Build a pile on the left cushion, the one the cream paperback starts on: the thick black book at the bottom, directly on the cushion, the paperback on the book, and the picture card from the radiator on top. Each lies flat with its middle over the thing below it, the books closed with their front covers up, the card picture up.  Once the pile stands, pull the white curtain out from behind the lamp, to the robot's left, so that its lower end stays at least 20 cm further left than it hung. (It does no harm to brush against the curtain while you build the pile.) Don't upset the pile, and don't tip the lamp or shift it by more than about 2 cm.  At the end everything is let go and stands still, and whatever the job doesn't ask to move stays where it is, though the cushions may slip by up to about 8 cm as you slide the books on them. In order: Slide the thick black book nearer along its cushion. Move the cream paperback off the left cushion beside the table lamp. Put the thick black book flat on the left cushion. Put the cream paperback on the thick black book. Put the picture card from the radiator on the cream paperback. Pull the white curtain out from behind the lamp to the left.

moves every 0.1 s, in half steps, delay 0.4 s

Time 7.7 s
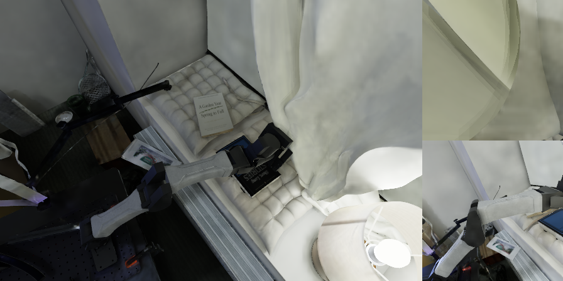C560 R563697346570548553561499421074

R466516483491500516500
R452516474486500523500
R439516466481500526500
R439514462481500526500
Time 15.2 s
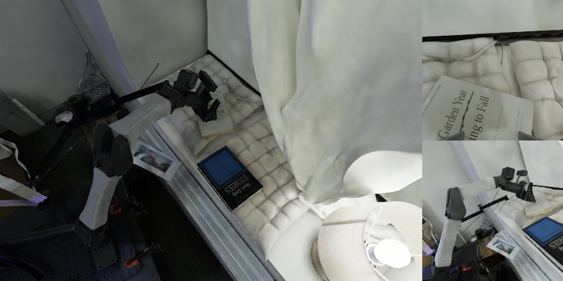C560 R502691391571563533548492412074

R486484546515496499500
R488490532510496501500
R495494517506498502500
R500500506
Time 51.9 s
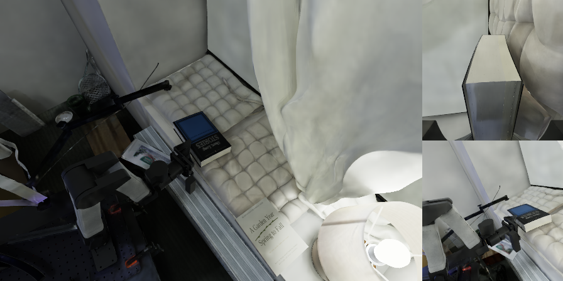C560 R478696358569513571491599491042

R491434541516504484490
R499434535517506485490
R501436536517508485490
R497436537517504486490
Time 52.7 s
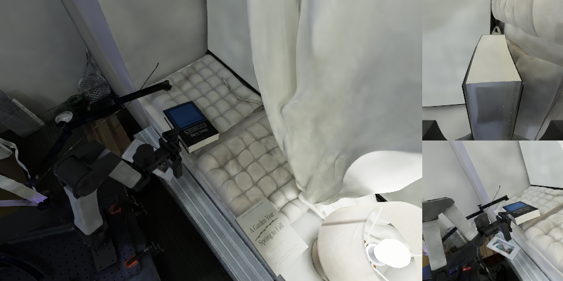C560 R468696372570512570494599490042

R497436529517502486490
R498436527517500486490
R502436521517500486490
R503436518518500489490
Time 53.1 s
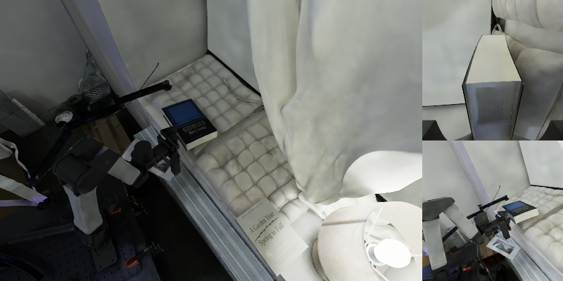C560 R466696375571512569494599489042

R503438516518500489490
R503436516518500489490
R504436514518500489490
R504436514518500489490
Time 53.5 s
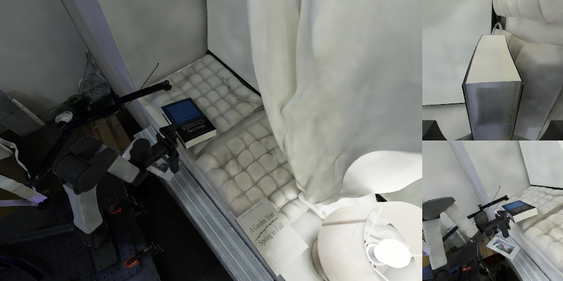C560 R465696377571511569495599489042

R504440514516500488490
R503448509514500490490
R503462505511500493490
R501478498505500497490
R501484498
R501486498
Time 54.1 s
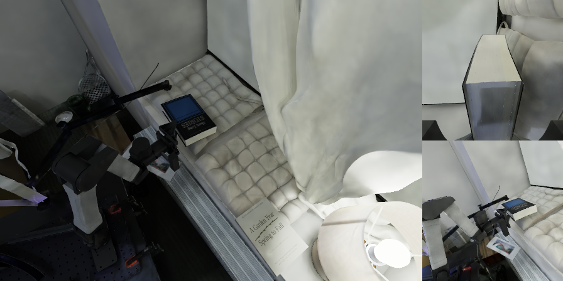C560 R465692378571507570497600493042

R501486498
R501486498
R501490498
hold
hold
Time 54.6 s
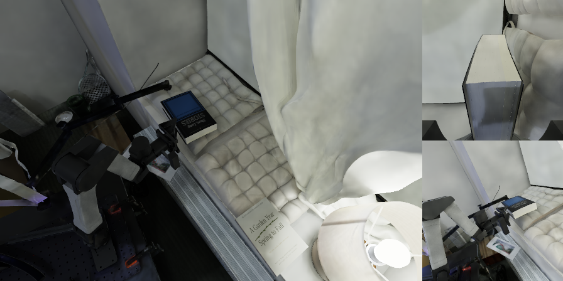C560 R466690379572504570499600496042

R501506498
R500504500
hold
R498504499
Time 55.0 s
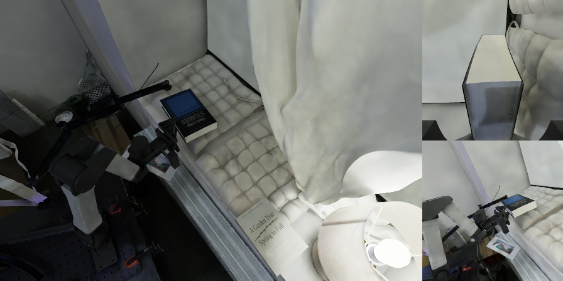C560 R466688379572502570500600497042

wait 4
R500526500
R500542500
R498554499
R498580499490500505490
R500584500487500508490
R501574498489500507490
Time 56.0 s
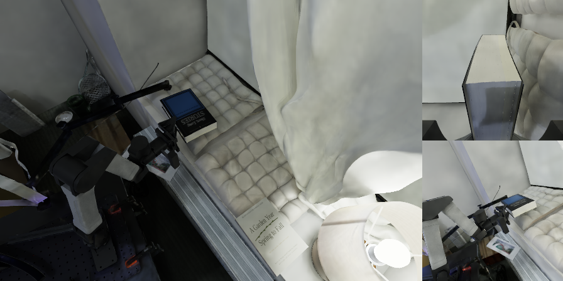C560 R466686379572500570501600499042

R499558497492500506490
R498550499492500506490
R498550499492500506490
R501552498492500506490
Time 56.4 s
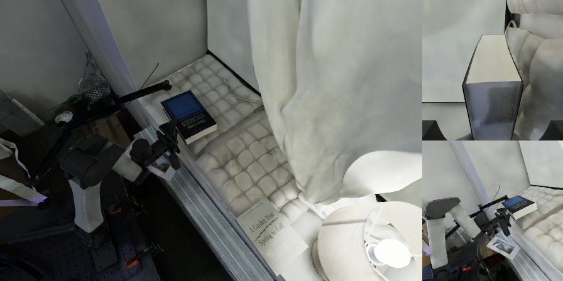C560 R466692379572500570501600499042

R501556498491500508490
R500550500491500508490
R498542499494500506490
R498536499494500505490
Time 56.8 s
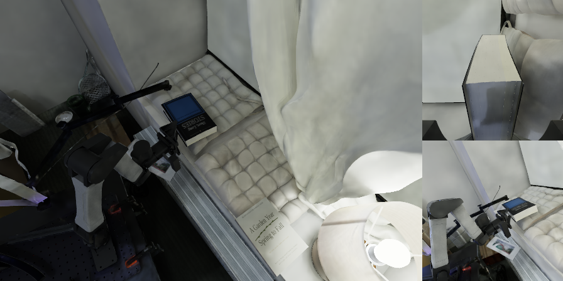C560 R466695379572502570500600497042

R500536500494500505490
R500536500494500505490
R500536500494500505533
R500530500496500505533
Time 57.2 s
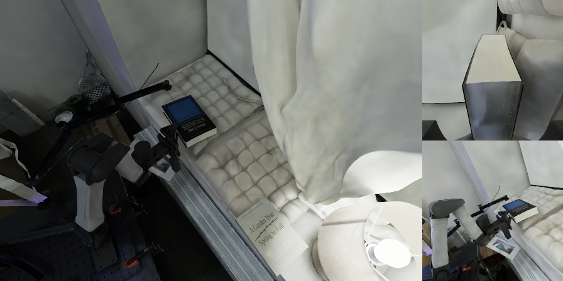C560 R466697379572504570499600496042

R500522500495500503530
R497532495490500505509
R495534494490500505500
R495530494491500503500
R498528493491500503500
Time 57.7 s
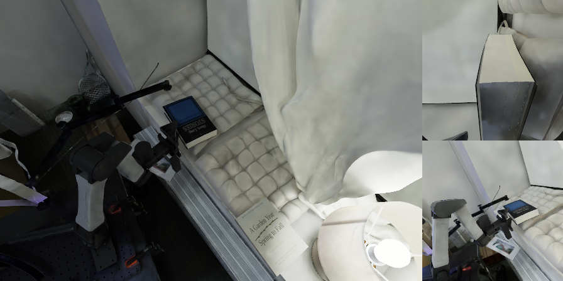C560 R466697379572502570499600498070

R498526493491500503500
R495524494492500504500
R495522494493500502500
R497518495495500503500
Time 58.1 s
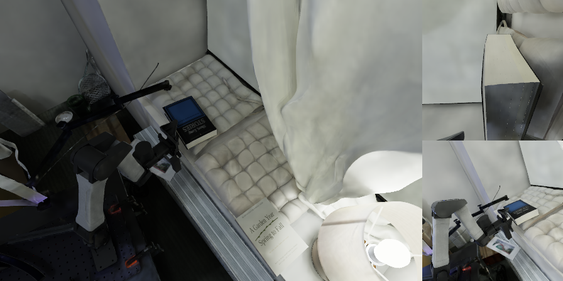C560 R466698380572502570499600498074

R497514495
R497510495
R497508495
R497506495
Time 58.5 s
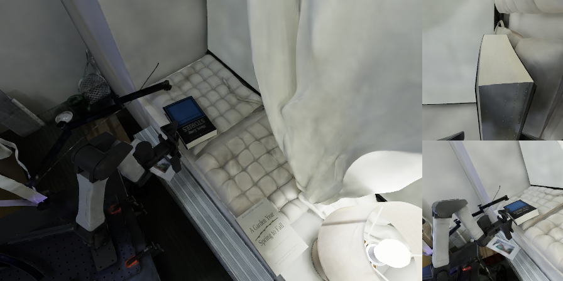C560 R466699379572504570498600497074

R499504497
hold
hold
R482500484497500501500
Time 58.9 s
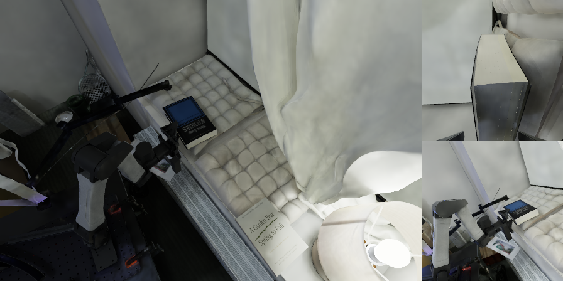C560 R466700379572505570497600496074

R465502466494500505500
R453492456494500505500
R452468460502500501500
R470466476
R490464493508502496500
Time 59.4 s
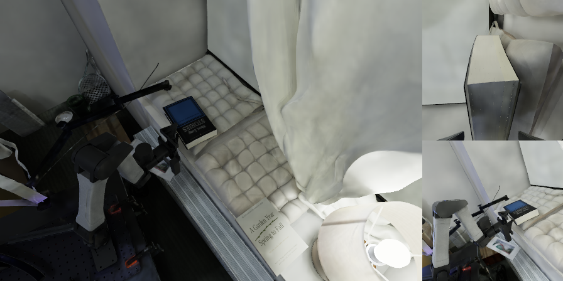C560 R464704377571509569495600492074

R493422517518502489500
R485384533525502481500
R486394531524502483500
R498426520517504486500
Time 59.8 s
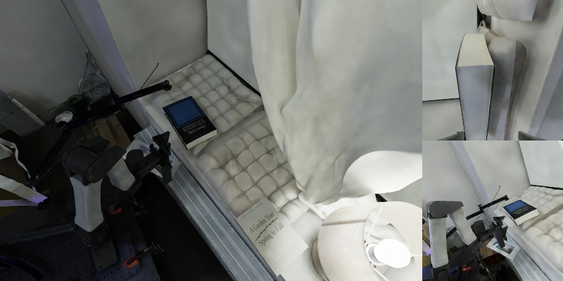C560 R457706370570516570491599486074

R528452524511506491500
R547456536511504493500
R557456545513502493500
R555466538510502495500
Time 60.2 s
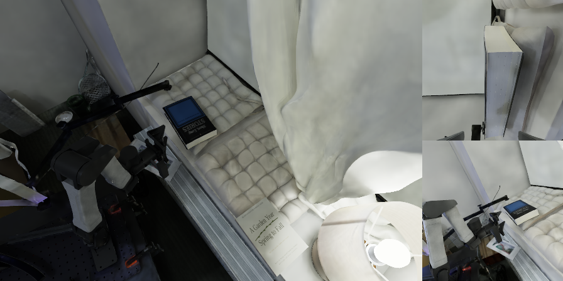C560 R454698373570508571496600492074

R544480533506500495500
R528484526506498495500
R526480523506498495500
R525480520506498495500
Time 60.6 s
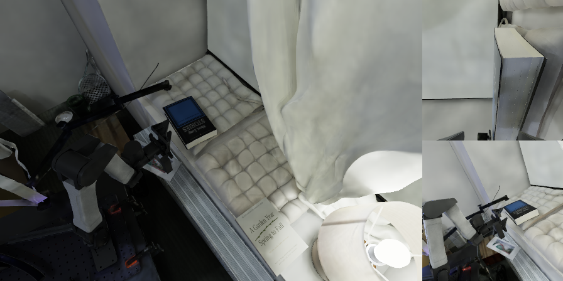C560 R458694377572505570498600495074

R528478524506498495500
R530478524506498495500
R531478522506500495500
R531480520506500495500
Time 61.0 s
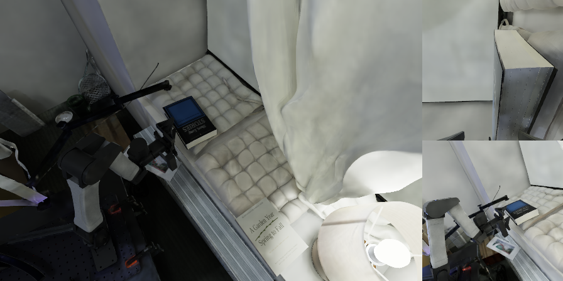C560 R463694380572504569498600495074

R532480518506502495500
R529480515506502495500
R524480512506502495500
R520480509506502495500
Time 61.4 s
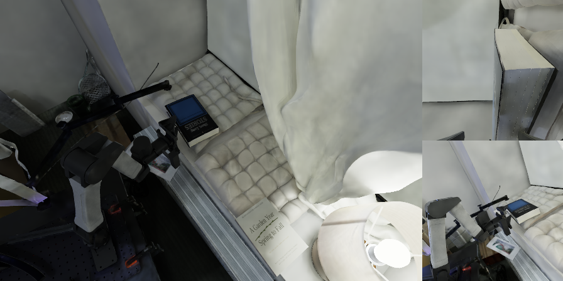C560 R465694382571504570498600496074

R520480509505502497500
R520480509505502497500
R521478507506504495500
R517482505506504495500
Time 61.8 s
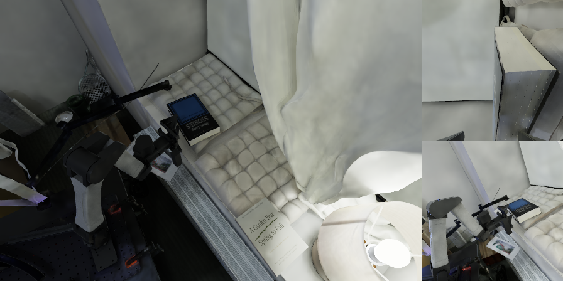C560 R466694384570504571499600496074

R514484502505504497500
R510484501
R506484500
R504486499
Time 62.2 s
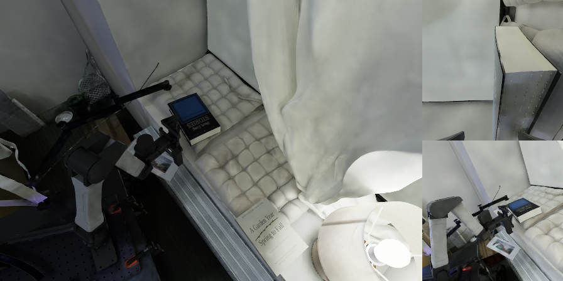C560 R467694384570504571499600496074

R504488499
R504488499
R503490499
R503490499
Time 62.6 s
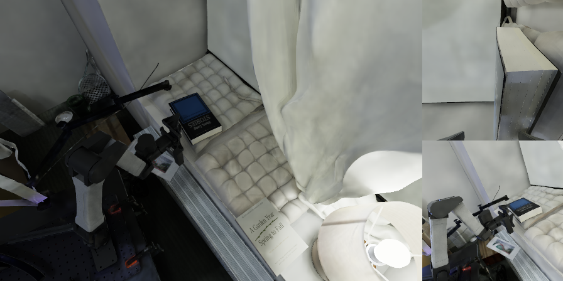C560 R468694385570503571499600497074

R501492498
R500492500
R500492500
R500492500
R500494500
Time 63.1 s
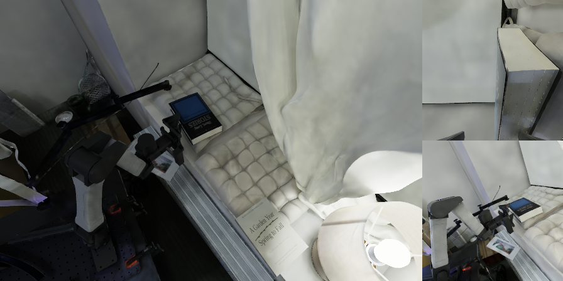C560 R469693385571503570499600497074

R500494500
R500494500
R500494500
R500494500
R498494499
R498494499
R500494500
R498496499
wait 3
R497504501
R497504501
R474498483
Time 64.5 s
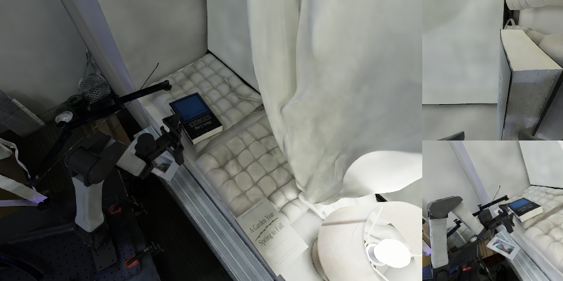C560 R469692385572501570500600498074

R450492467
R432494455
R452520441491496503500
R474538429487494507500
R488542433487492507500
R503540430487492507500
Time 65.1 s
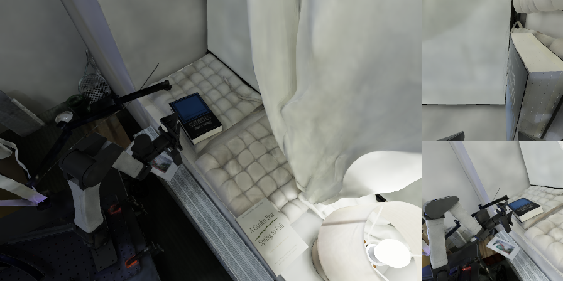C560 R467686381573497569502600502074

R507538433490488505500
R508538427490484505500
R494540454489484507500
R489540457487482508500
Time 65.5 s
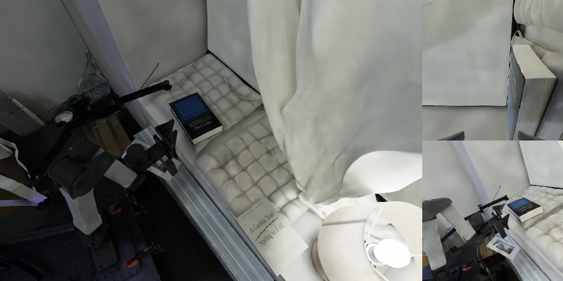C560 R466685372574497567502600502074

R493538450489480509500
R505538432488482511500
R491542455488482511500
R485540462488480511500
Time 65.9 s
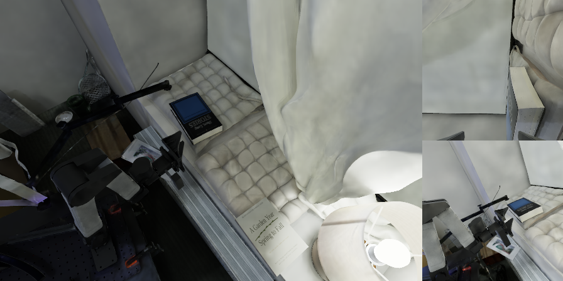C560 R473685358575497566503600502074

R487542454490478512500
R500544435490482512500
R488544458490482512500
R482542465492480512500
